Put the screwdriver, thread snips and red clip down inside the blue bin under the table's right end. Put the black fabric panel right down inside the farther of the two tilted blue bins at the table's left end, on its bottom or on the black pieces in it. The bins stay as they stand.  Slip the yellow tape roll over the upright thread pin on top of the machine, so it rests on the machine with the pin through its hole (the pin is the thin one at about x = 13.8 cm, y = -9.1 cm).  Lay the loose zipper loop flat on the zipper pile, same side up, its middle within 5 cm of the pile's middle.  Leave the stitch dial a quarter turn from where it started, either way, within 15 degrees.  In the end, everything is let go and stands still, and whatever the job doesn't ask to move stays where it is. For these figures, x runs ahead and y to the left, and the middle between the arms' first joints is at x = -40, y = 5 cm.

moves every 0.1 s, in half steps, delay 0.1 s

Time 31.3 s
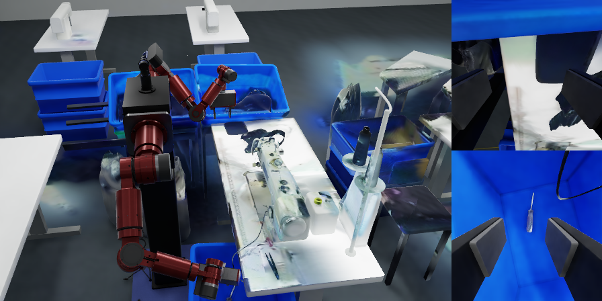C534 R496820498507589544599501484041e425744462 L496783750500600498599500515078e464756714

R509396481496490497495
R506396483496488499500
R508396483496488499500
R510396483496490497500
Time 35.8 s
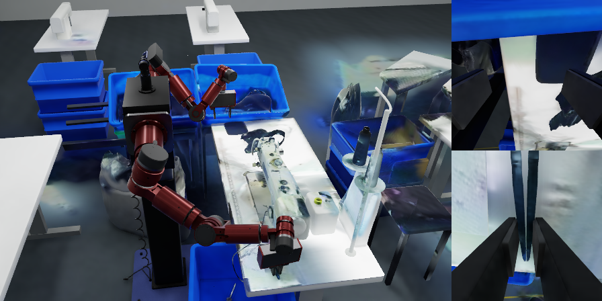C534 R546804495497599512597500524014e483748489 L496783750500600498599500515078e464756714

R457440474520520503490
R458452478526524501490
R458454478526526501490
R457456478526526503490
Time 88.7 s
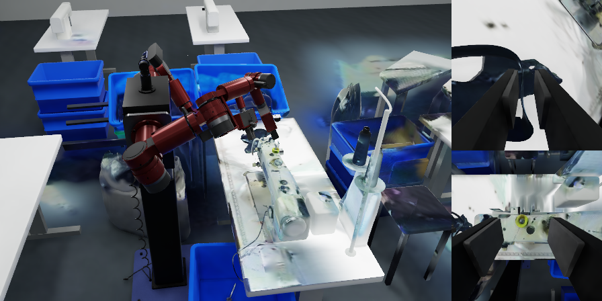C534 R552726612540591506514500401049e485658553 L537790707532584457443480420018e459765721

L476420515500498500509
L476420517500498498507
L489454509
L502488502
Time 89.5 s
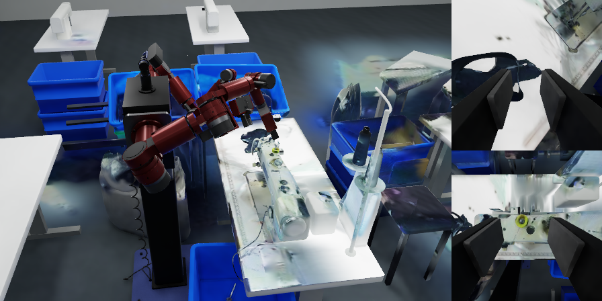C534 R552726612540591506514500401049e485658553 L532773710532584457444480420029e464759720

hold
hold
hold
hold
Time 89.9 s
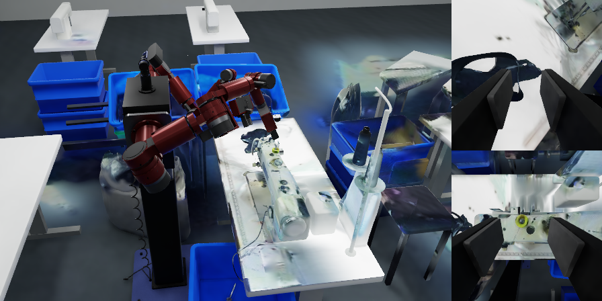C534 R552726612540591506514500401049e485658553 L531773710532584457444480420029e464759720

hold
hold
hold
hold
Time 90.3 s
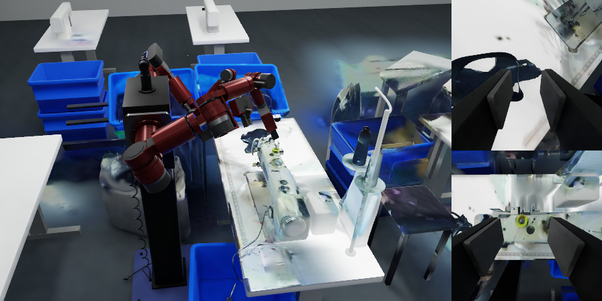C534 R552726612540591506514500401049e485658553 L531773710532584457444480420029e464759720

done
